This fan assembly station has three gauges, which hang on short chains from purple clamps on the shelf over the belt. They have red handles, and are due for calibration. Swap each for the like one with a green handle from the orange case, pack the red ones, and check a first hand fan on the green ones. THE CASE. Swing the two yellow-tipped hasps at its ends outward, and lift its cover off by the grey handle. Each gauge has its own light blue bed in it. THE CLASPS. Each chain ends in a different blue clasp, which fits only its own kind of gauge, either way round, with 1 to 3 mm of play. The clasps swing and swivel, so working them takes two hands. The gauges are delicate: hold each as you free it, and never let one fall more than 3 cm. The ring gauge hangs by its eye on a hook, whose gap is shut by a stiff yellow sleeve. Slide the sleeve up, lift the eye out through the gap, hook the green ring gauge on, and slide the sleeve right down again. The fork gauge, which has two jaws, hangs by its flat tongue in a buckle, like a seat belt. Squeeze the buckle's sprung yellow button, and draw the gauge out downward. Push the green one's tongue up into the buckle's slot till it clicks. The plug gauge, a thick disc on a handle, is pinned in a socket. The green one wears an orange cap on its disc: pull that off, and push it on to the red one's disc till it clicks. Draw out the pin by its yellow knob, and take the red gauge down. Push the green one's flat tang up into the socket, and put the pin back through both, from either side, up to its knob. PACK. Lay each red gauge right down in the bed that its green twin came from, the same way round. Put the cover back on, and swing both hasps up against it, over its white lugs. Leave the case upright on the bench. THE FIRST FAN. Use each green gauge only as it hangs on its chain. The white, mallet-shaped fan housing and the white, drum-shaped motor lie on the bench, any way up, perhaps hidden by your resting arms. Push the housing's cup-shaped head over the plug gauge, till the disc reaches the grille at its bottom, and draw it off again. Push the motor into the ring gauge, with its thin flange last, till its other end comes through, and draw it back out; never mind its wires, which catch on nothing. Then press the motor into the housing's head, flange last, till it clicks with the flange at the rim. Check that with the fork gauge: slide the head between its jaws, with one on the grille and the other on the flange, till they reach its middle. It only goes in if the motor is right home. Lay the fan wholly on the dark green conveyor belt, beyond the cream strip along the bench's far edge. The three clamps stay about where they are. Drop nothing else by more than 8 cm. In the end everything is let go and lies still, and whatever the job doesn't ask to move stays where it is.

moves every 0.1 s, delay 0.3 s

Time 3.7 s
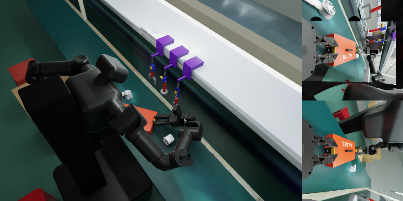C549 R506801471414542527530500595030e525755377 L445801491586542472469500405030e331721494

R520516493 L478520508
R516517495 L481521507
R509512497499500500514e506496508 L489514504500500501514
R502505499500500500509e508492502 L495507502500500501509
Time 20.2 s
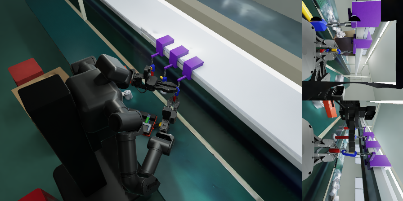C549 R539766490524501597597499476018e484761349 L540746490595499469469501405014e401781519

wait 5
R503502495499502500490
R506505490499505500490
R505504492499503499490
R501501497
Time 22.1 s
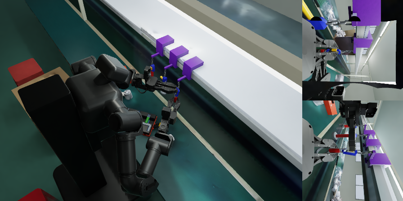C549 R540766489529502596596499471018e483760349 L540746488595499468468500405014e402781519

R497498505
R497498506
R497498506
R497497506
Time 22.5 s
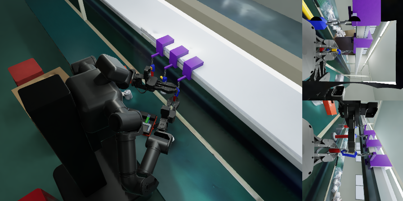C549 R539766491529502596596499471018e483761350 L540746488595499468468500405014e402781519

R498498504
hold
hold
hold
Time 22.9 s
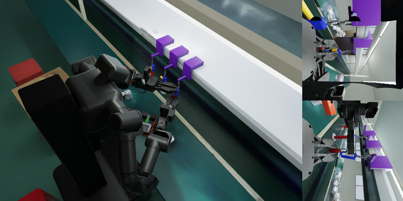C549 R538766493529502596596499471018e483763351 L540746488595499468468500405014e402781519

R497509505500499501490
R494519510
R489526506496496505490 L500500500500500500518
R483527500492493510490 L500500500500500500518
R479520494488491513490 L499501500500500500514
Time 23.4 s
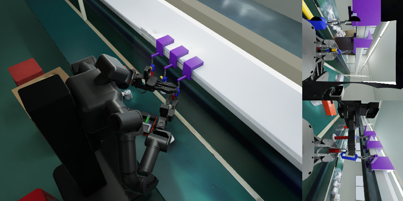C549 R537768495529502596596500471018e483763352 L540746488595499468468500405014e402781519

R476514491486489516490 L499501500500500500506
R473509490485488516490 L484502506499500501500
R471509490484488515490e522490497 L468501512498500502500
R467506490485489514490e521496504 L467500515485502508500
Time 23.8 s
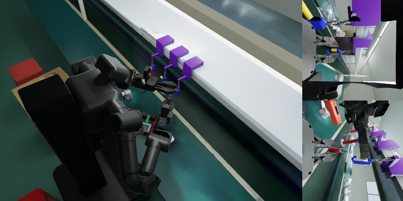C549 R529779494516520597597514481018e487761351 L540746488595499468468500405030e400781519

R464505490485490514490 L472499514472504515500
R460506490484489513490 L475501518469503518500
R459505491483489513490 L476503520469503519500
R462505493483489513490 L469519522475502523500e494499499
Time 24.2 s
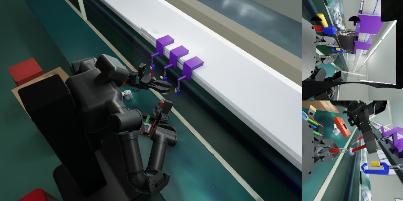C549 R514784489492544590593535491018e497757350 L529747491593502464465481409031e392780518

R468504495484489512490 L462533525481501526500e480492518
R475505497483489512490 L457547524489502527500
R477507498482489512490 L455552522494502526500
R482508499482489512490 L455552517496500525500
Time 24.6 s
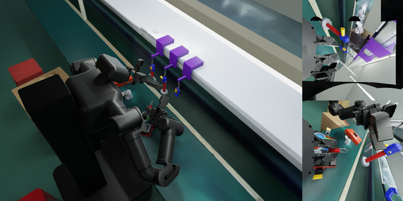C549 R495788484465562570584554494018e512758363 L514752496587515454475432431031e389780514

R483508499482488512490 L453551511496498525500
R487507500484490510490 L450550505495494525500e447469505
R489506500487492508490 L449548501494491525500e446468493
R495504500493496504490 L446545493493488526500
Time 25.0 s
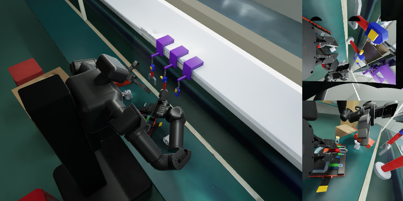C549 R485791482442569544573568490018e526755379 L494772502576541450501421438031e373772521

L446542490493484526500
Re505493500 L445539485492482526500
Re506492499 L444538483492481526500
L451532484493483522500
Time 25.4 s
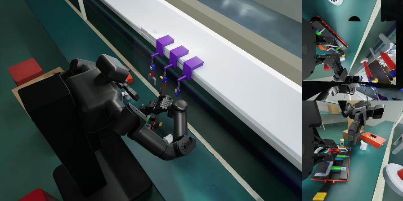C549 R482793482435569532569571487018e532752389 L476788502567560457536422448031e355761516

L458527486494486519500
L477515492497492510500e489482480
L493503496499498503500
hold
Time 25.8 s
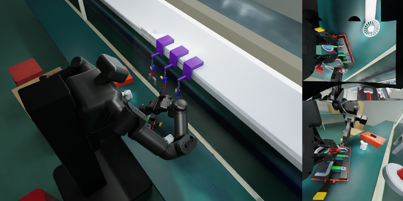C549 R482793482435569532569571487018e533750389 L456803496554577466571437470031e342750496

hold
hold
hold
hold
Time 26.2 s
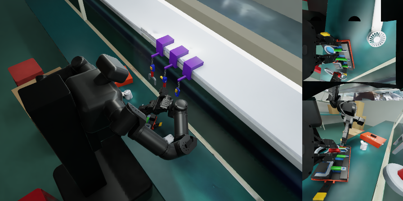C549 R482793482435569532569571487018e533750389 L452805495551579467576440475031e340747491

L506512494499500499500
L513523488499501498500
L514522487496500492493
L513516490494500487493
L503512497497500494470
L500505501499499499473
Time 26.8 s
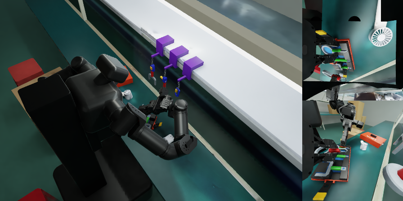C549 R482793482435569532569571487018e533750389 L456810492554577465573437474031e342750490

Re504494499 L501501501500499500483e497496507
Re505493499 L500501501500500500483e496496509
L500487500500500500483
L500474501
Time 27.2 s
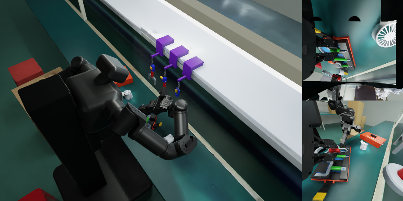C549 R482793482435569532569571487018e533750389 L458813490560571462568430477018e343751488

L501459506502502493490
L502450512504504487490
L500459521507506480490
L501471527509508474490
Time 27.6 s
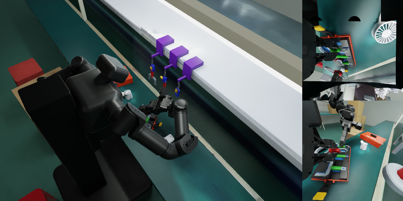C549 R482793482435569532569571487018e534748388 L458806490561569462566429477018e341748489

L500478534509508474490e508514496
L502476535508507473490e510517501
L504475533511508472490
Re504494500 L507473531513510471490
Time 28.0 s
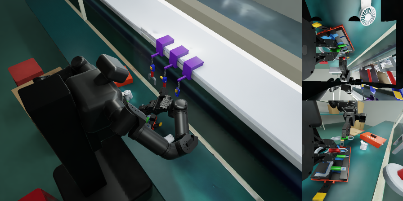C549 R482793482435569532569571487018e534748388 L459789497577550460537414464018e340746489

R482503507e500501507 L514471530520512471490e507511525
R466506513499499498490 L519473527527513472490e506509534
R447508518 L527478521531512477490
R441509521 L535482522534509480490
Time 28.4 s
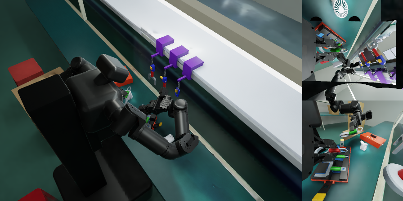C549 R482793483435569532569571486018e534748389 L461779510586525455495416445018e345753492

R451514515 L544483526535505480490
R466519509499498501490 L550486531534502480490
R484525504 L544490528526501483490
R493528501 L537493524520500487490
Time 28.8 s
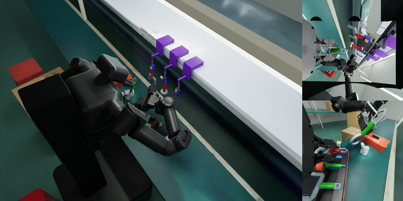C549 R463797491437571531571569486018e530755397 L473771522586520452463459417018e350759505

R498518499 L520497513510499493490
R497505498 L506498503
R497499500
R498499500 L501501502
